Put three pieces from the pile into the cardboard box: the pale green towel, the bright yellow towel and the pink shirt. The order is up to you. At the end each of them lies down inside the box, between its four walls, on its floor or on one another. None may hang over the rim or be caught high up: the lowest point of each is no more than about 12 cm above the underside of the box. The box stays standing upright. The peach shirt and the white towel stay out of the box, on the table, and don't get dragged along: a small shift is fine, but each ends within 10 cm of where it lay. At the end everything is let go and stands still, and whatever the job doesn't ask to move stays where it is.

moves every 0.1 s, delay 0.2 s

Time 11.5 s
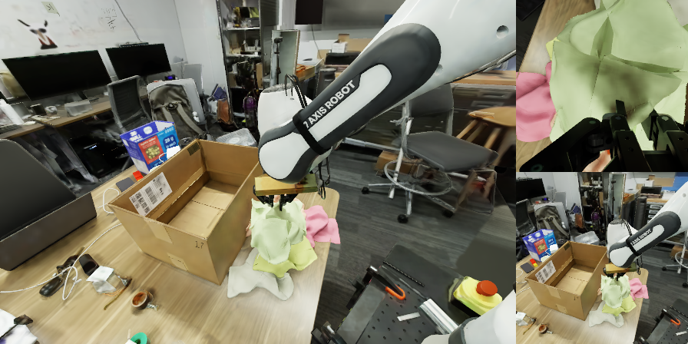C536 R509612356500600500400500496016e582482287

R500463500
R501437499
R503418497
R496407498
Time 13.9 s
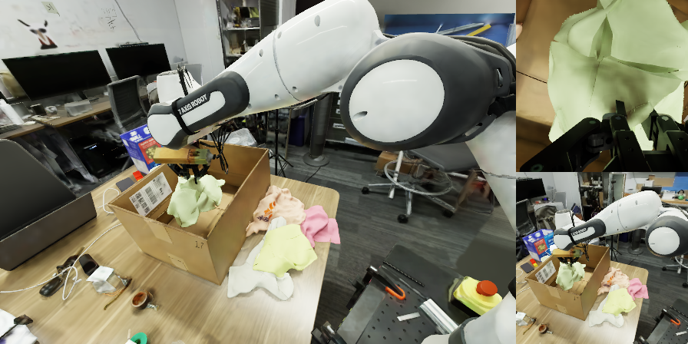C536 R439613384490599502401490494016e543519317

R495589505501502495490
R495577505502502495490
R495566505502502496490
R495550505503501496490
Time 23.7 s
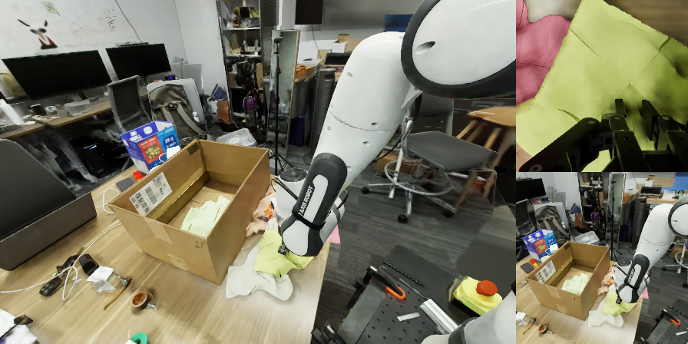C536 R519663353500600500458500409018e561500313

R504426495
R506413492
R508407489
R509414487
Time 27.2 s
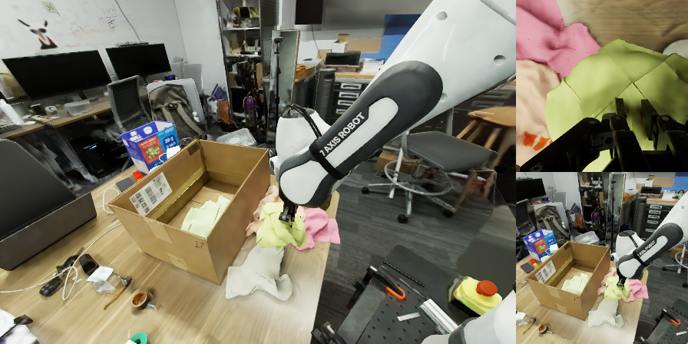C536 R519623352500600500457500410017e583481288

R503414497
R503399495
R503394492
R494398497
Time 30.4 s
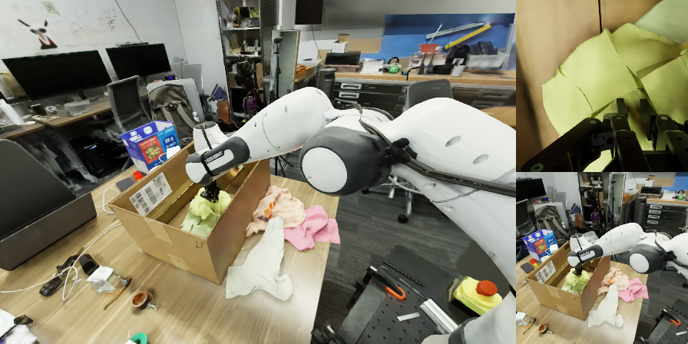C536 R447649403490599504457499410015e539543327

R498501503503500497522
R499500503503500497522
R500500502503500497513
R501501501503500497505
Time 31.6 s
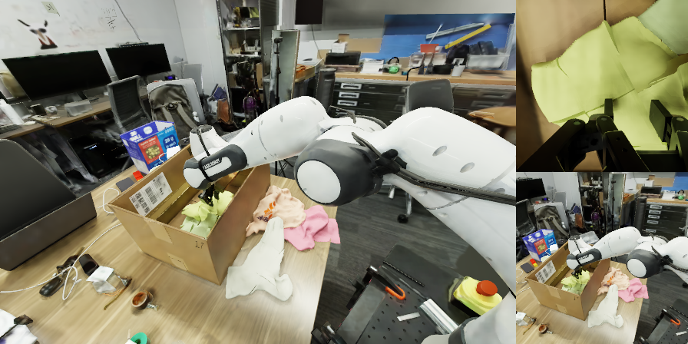C536 R446650404492599507458503410037e537546326

hold
hold
R500483500
R500465500500500501500
R500440499
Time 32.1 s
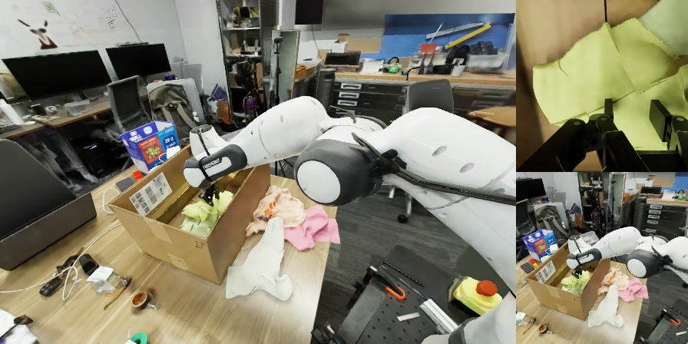C536 R446650404493599507457503410037e538545326

R502419497500500502500
R504406494
R506402491500500501500
R513405486
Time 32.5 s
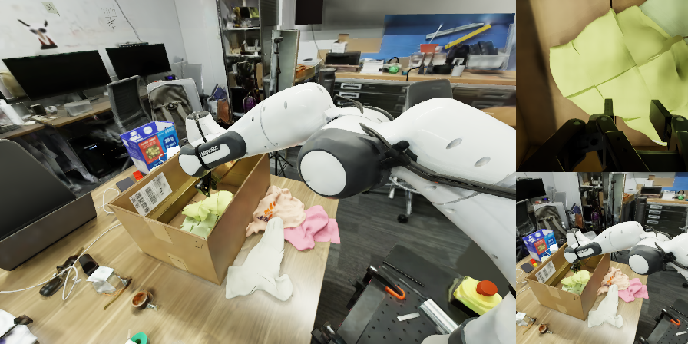C536 R444631407491599510457505410037e539538325

R518409482499500501500
R537422476498505501500
R555433471497509501500
R577456466495517501506
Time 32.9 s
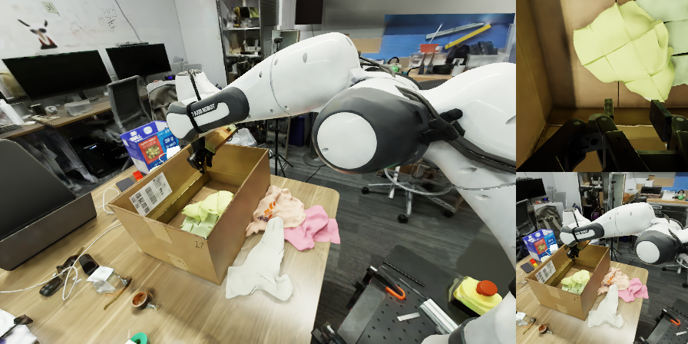C536 R446603407490599512456506410037e544523321

R592473461494524500506
R600489457494528501508
R601498454495530502500
R601502452495531503506
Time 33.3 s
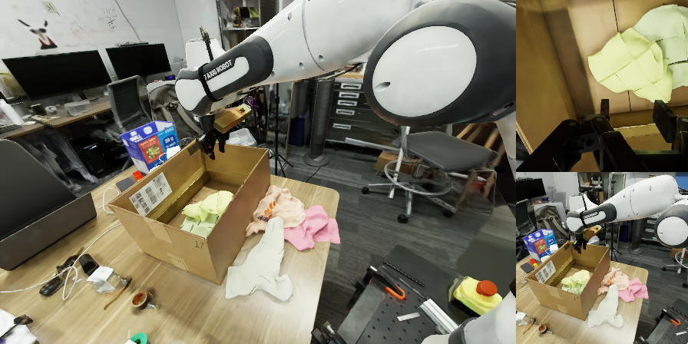C536 R466591404494599511438505421043e555505314

R600502451496531504500
R598503451496531504507
R595505452497531505500
R591514453497531505506
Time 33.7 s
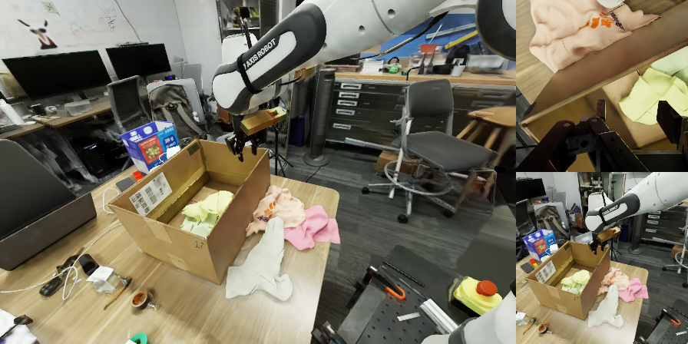C536 R494591396499600508417504445051e569491304

R587523455498531505500
R580537458498532505500
R574547461499531504500
R565559465499531504500
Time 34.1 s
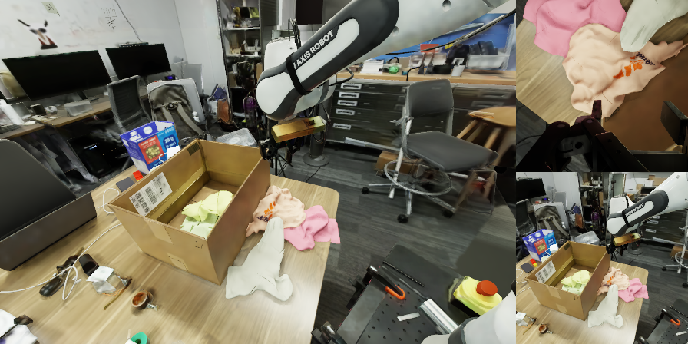C536 R521597388501600504403502474057e581484295

R557566469499531503500
R550569473499530503500
R544570477499530503500
R536562482499526503500
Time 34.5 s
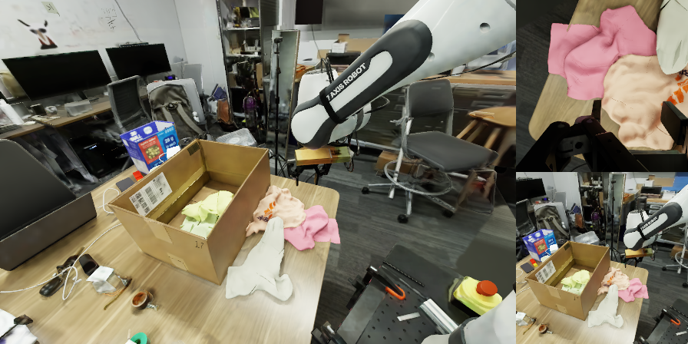C536 R540615380502600501400502506057e585483294

R529555486500523503500
R517535491501515503500
R508519494501509502500
R502506496502504503500
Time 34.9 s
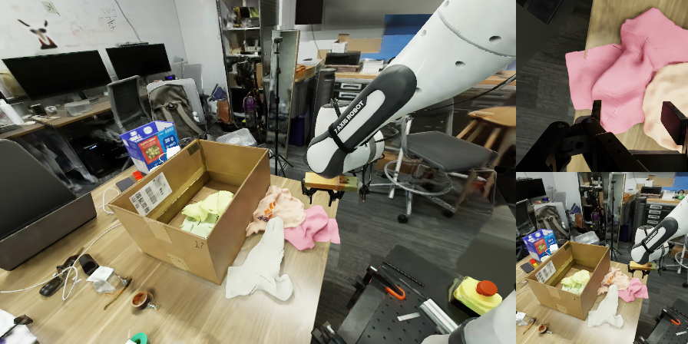C536 R551632376502600499404502529057e583485299

R499500498502503503500
R499499498502502503500
R499499497502502503500
R500500496
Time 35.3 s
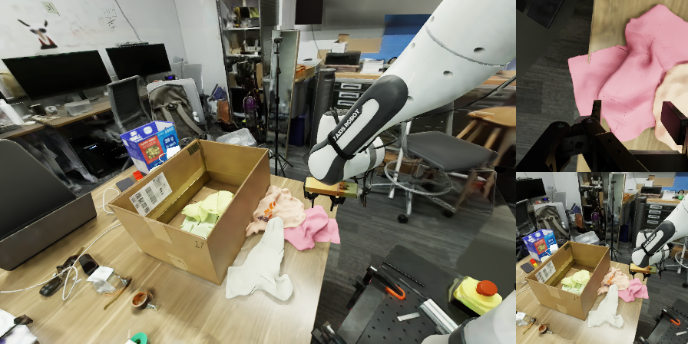C536 R551634376502600499405502531057e582486301

R501499495
R501498496
R500497497
R500497499
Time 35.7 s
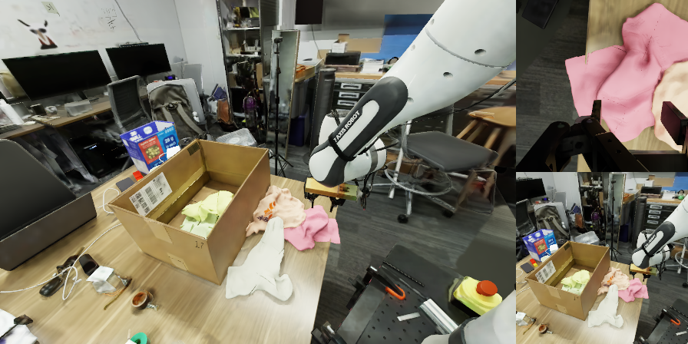C536 R551635375500600500406500533057e582486301

R499498499
R499499500
hold
hold
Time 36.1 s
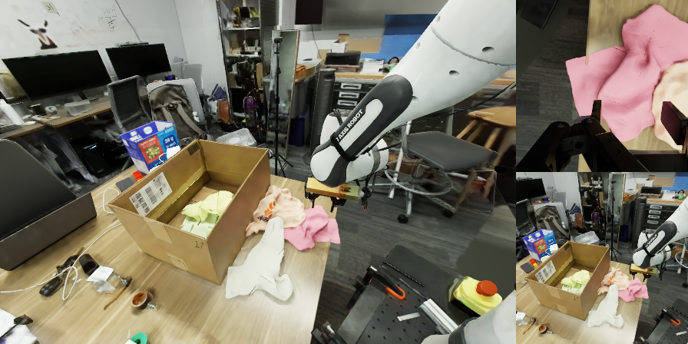C536 R551634375500600501406499533057e583485300

hold
hold
R500518500
R499534500
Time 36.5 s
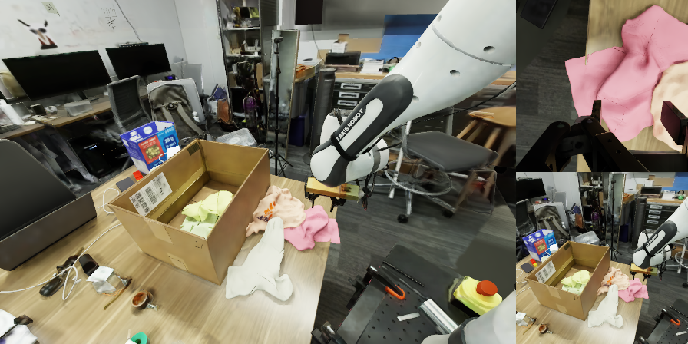C536 R551634375500600501405499532057e582486301

R499552501
R499565502
R499565504
R499559506
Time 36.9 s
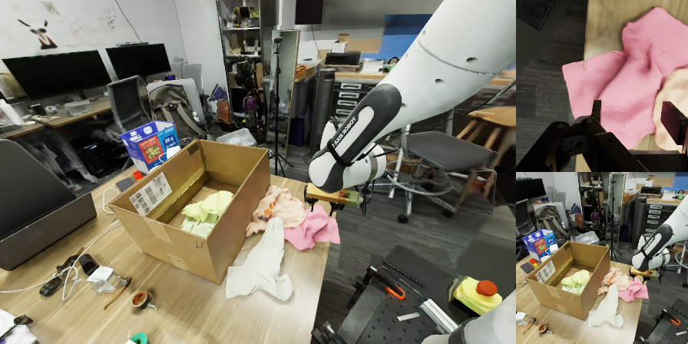C536 R551642374498600501406498533057e579489306

R497547509
R496538510
R496526510
R496518509
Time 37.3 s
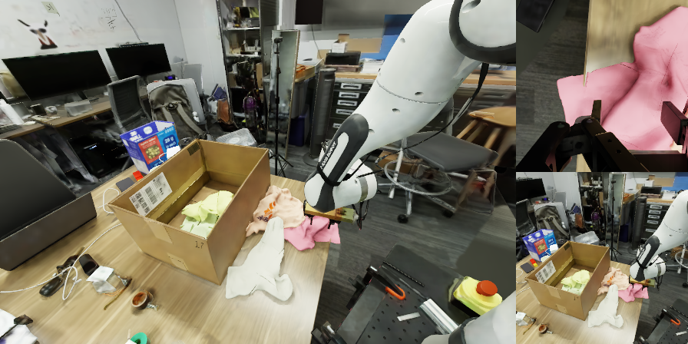C536 R552656373499600500405499533057e573495315

R497512508500500499460
R497510507500500500460
R497508507500500500460
R498508506500500500460
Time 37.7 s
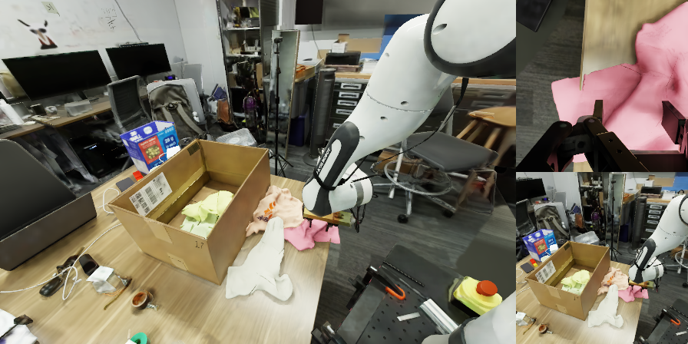C536 R551659374500600500405500533044e572498318

R498508506500499499460
R498508506500499499460
R498507505500500499460
R499505504
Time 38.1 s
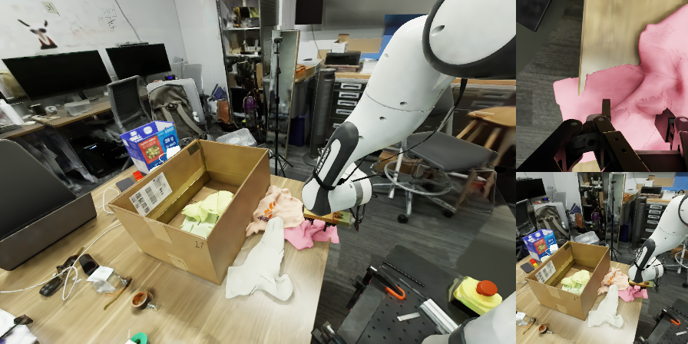C536 R551660374499600500405499533041e571499319

R499503502
R500502501
hold
hold
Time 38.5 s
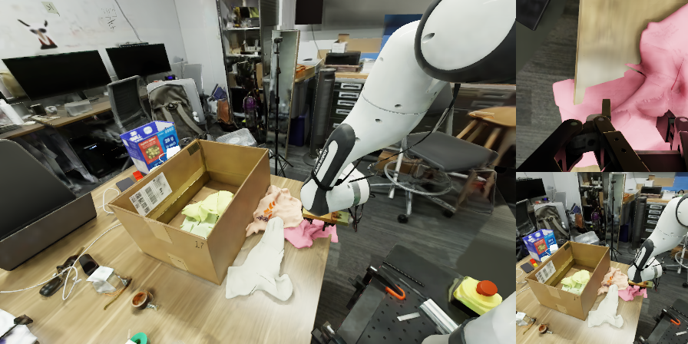C536 R551661375500600500405500532041e571500320

hold
hold
hold
hold
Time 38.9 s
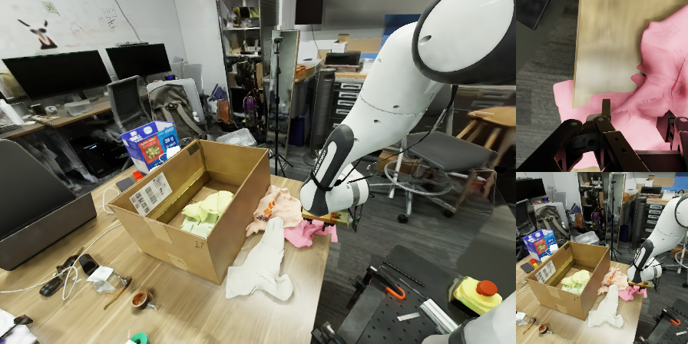C536 R550661375500600500405500532041e570500320

R501494499
R501489499
R501476499
R500463499
R500442497
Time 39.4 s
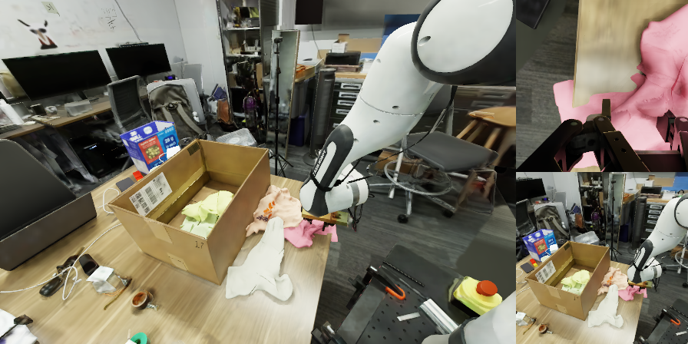C536 R551661376500600501405500532041e570499319

R500425494
R501412491
R503406487
R504413483
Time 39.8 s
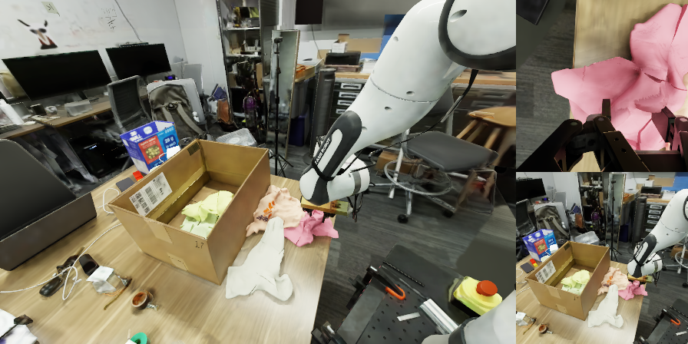C536 R550647379501600501405501532041e574493311

R506423481
R507448481
R507469482
R507485484
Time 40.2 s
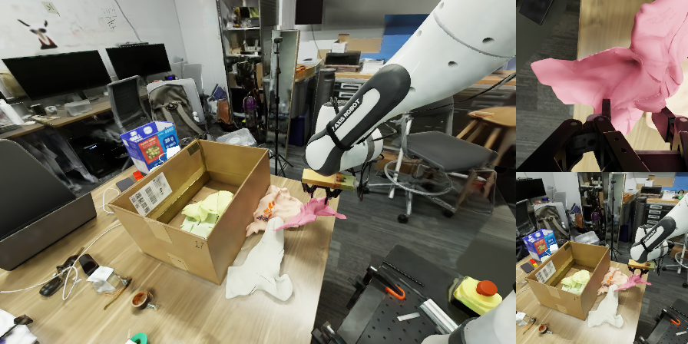C536 R549625379500600501405499533041e583484298

R507493486
R506495488
R506494489
R505493491
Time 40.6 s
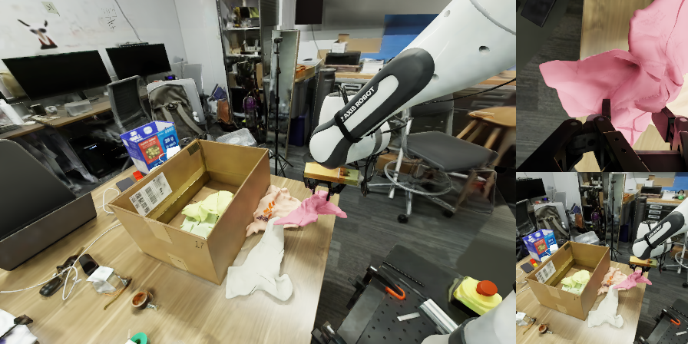C536 R549623377500600500405500533041e587483294

R503493493
R502494496
R501497498
hold
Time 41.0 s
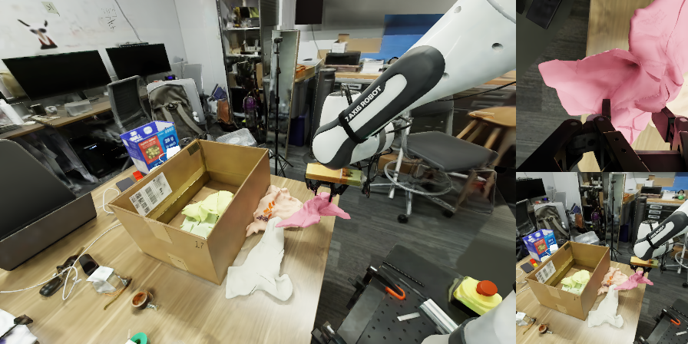C536 R550621375500600500405500533041e588482292

R500502501
R500502502
R500502502
R500502502
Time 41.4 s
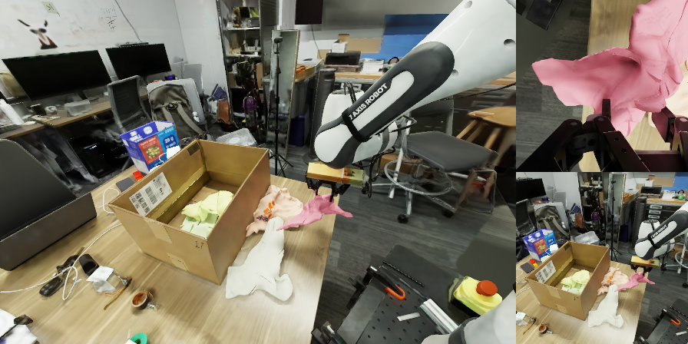C536 R551621375500600500405500533041e589481291

R500502502
R500502502
R500502502
R500502502
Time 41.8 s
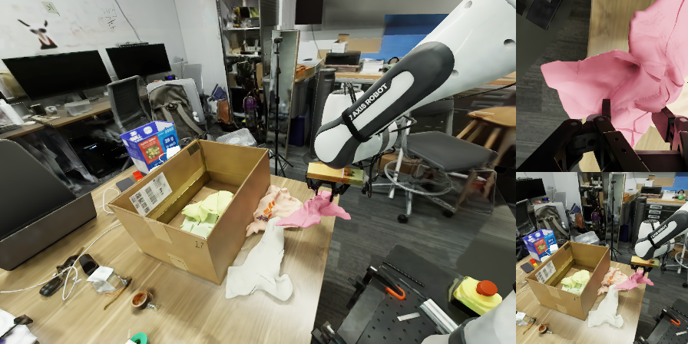C536 R551621375500600500405500533041e589482291

R500502502
R500502503
R499501503
R499500503
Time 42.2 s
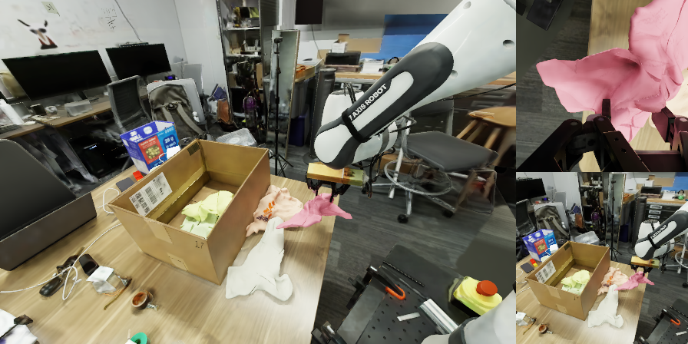C536 R551621374500600500405500533041e589482292

R499500503
R499500503
R499500502
hold
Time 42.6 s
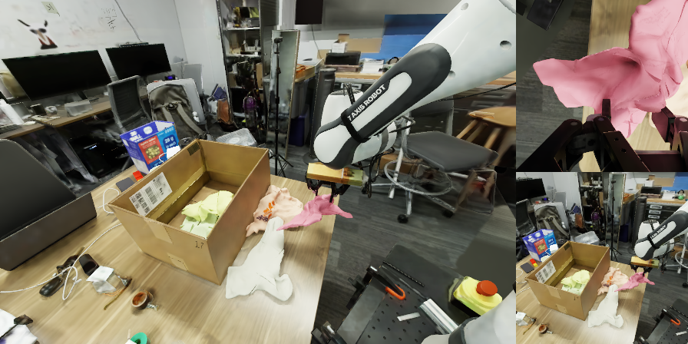C536 R551621375500600500405500533041e589482292

hold
hold
hold
hold
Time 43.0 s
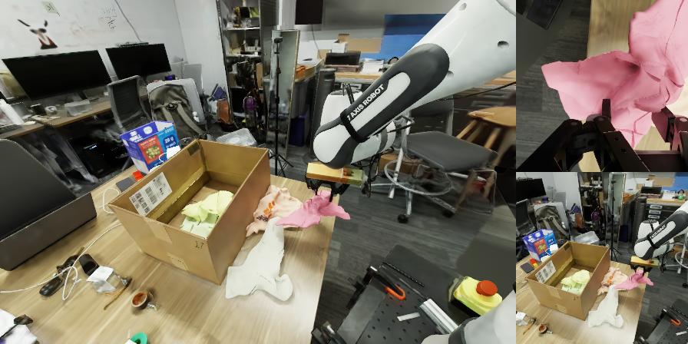C536 R551621375500600500405500533041e589482292

hold
hold
hold
hold
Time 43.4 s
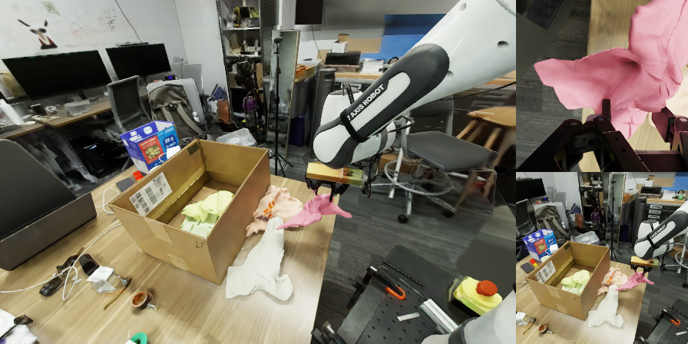C536 R551621375500600500406500533041e589482292

hold
hold
hold
hold
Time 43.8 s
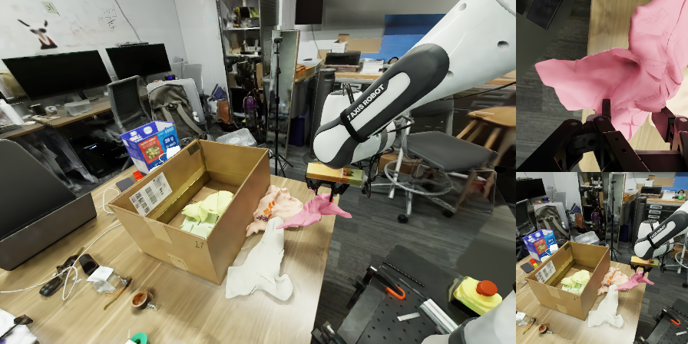C536 R551621375500600500406500533041e589482292

hold
hold
R495482500
R490464500
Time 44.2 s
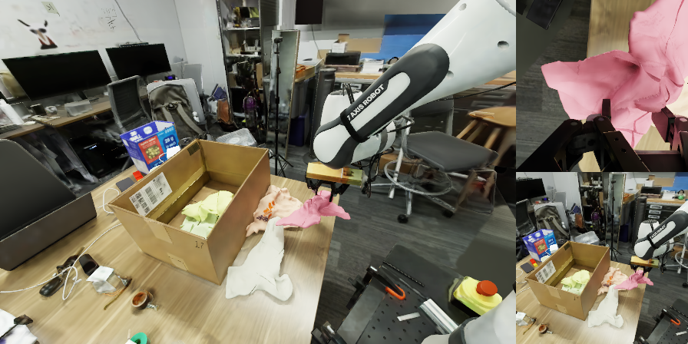C536 R551621375500600500406500533041e589482292

R484438500
R481416498
R479402496
R479398494
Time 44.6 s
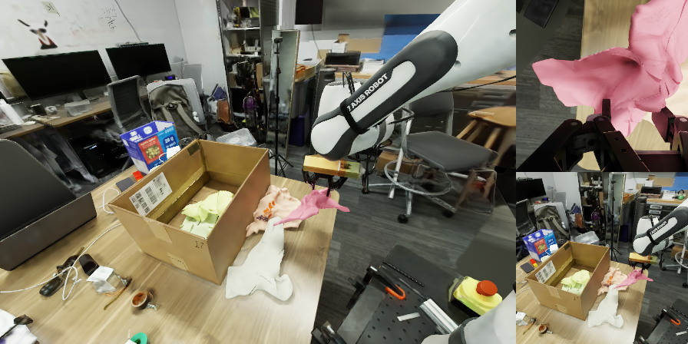C536 R546611377500600501405499532041e591481288

R476400493
R474404493
R461415495
R449424497
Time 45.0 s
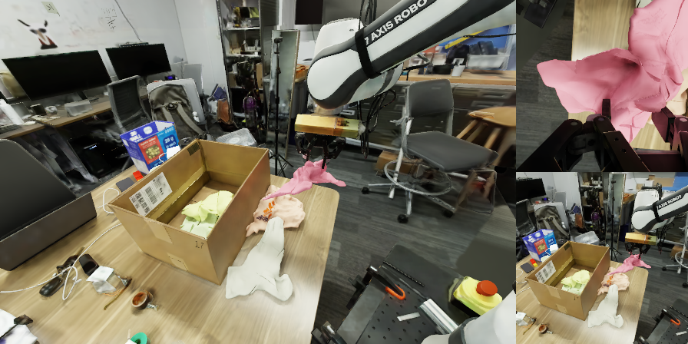C536 R538581378498600502405498532041e597479279

R432444500499500499490
R419460502499500500490
R410481504498500501490
R405494506497501501490
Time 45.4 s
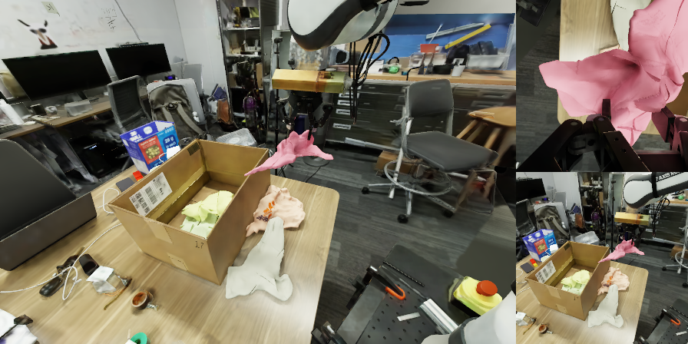C536 R521560378497600505405496532041e594479279

R403501507497501501490
R402502508497501501490
R401503508497501502490
R401503508498501502490
